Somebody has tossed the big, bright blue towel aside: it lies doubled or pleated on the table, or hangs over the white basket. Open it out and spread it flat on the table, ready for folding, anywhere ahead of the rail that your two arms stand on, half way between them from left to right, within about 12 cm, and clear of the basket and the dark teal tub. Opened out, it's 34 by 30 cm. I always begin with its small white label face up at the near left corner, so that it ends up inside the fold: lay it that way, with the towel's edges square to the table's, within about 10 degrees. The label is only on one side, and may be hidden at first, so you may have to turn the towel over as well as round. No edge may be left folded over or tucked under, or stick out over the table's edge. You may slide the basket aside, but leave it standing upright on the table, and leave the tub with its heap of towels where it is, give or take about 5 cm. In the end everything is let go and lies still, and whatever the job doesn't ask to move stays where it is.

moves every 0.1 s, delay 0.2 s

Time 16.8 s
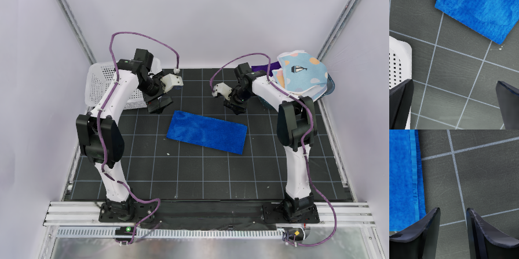C560 R542722407468593517521490597031 L460693393540588526533512406085

R479498484488505499507 L463489469503465490500
R481498485490505499505 L463484468504466489500
R483497485492504500500 L463478468504466489500
R484498485494503500500 L463471467504467488500
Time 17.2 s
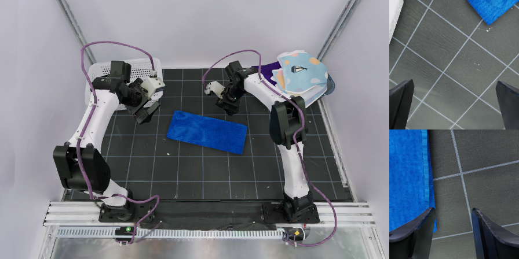C560 R534722406468594512523496597041 L448687380536583542562512422085

R484497486496503500500 L464468466503468487500
R483497489497502500500 L465470461501469486500
R482497491497502500500 L468471458499471484500
R487497494 L483482471497481486500
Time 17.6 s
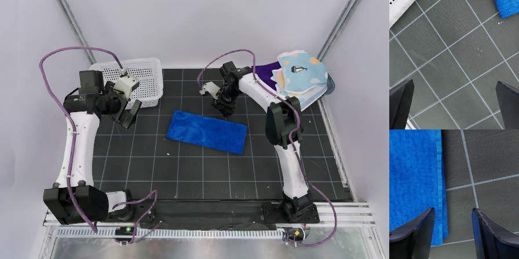C560 R530722404469595509525499597041 L436676372528576559582513445085

R493498495 L496490485497490489500
R499498494498502499500 L507499498497498492500
R500498495 L508503502497501493500
R500498495 L507502504498501494500
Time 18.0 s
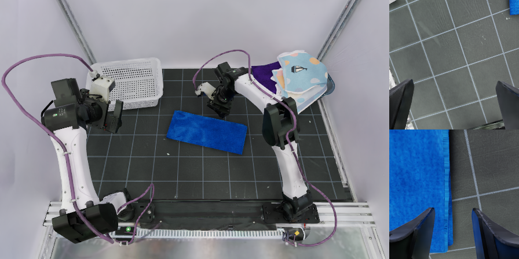C560 R526722403468594509525500597041 L426668361517572567595507469085

R500498494 L506502504498501494500
R500498495 L505502505498501495500
R499498496 L502501504499500497500
R499497497 L501499503
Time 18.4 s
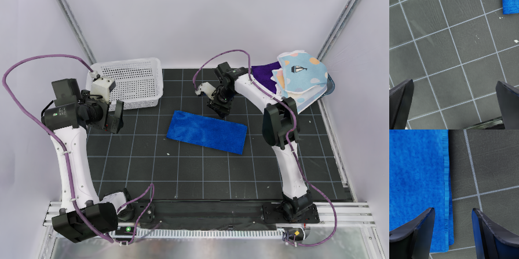C560 R526722403469595509526500597041 L427669361520573565595502468085

R500497499 L500498501
R500497501 L499497501
R500497502 L499498501
R500497502 L499498501
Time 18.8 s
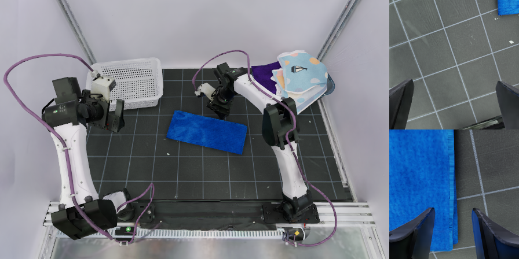C560 R526722402469595507527501596041 L428669362522573564595499468085

R500497502
R500497502
R500497502
R500497502
R500497502
R500498501
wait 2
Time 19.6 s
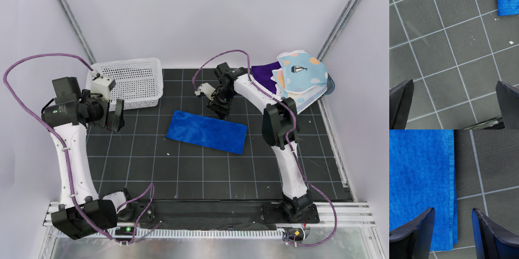C560 R526721402469595507527501596041 L428669362522573565595499468085

hold
R501507500
R501514500
R501515500
R501520499500499500494
R500520500500499500494
R500520501500499500495
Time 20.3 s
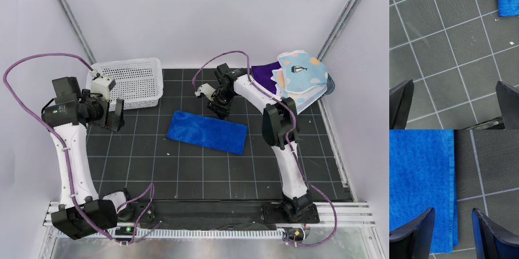C560 R526723402469595507527501596041 L428669362522573565595500468085

R499517501
R500518501
R500521499
R501523499
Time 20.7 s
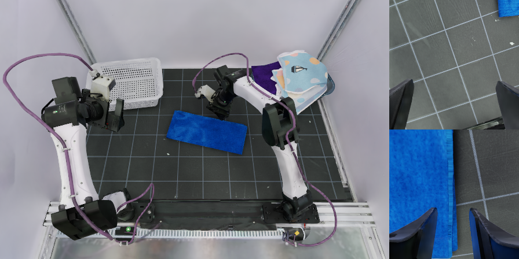C560 R526725402469595508527501596036 L428669362522573565595500468085

R501524498
R501522499
R501520498
R501517499
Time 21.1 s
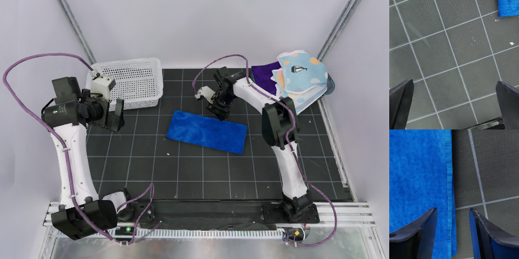C560 R526727402469595508527500596036 L428669362522573565595500468085

R501517498
R502517497
R501517497
R502515497
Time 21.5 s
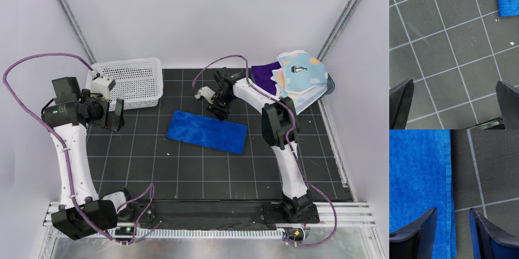C560 R525728402468594509527500596036 L428669362522573565595500469085

R501512498
R501509499
R500504499
hold
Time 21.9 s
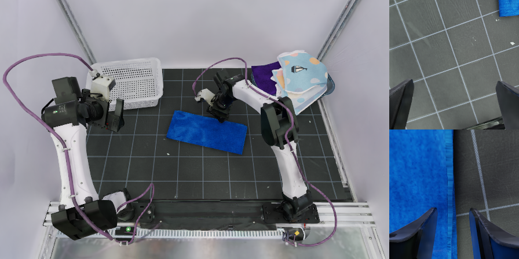C560 R526731402469595507526501597036 L428669362521573565595500469085

hold
hold
hold
R500499500500500501464
R500499500500500501464
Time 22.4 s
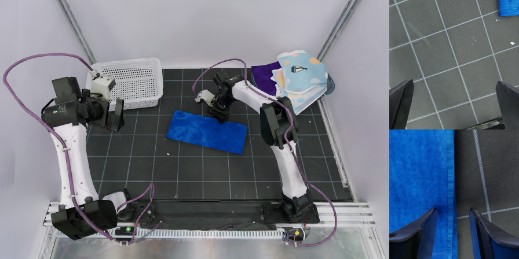C560 R526732401470595507526501597036 L428669362521573565595500469085

R500499500500500501476
R499499498499500500492
R499499498499500500492
R499499498500500500492
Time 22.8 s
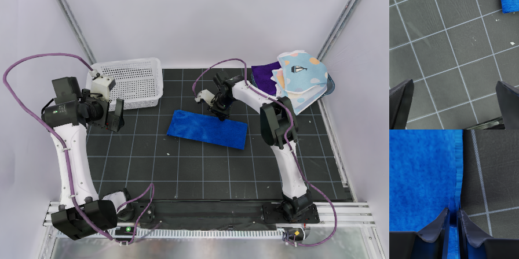C560 R526732402469595507526501597009 L428669362521573565595500469085

hold
hold
hold
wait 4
R501498499
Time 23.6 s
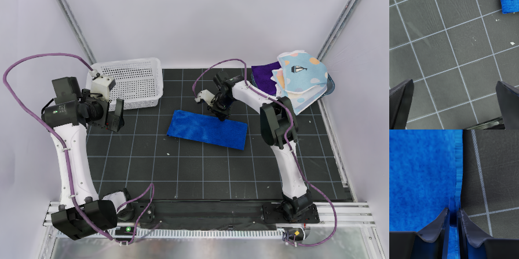C560 R526732402469595507526501597009 L428669362521573565595500469085

R501498499
R501498499
R500498499
R500497500
R500497500
R500497501
R499488499496500502492
R499479498492500503492
R498469495489500503492
R496467493486500504492
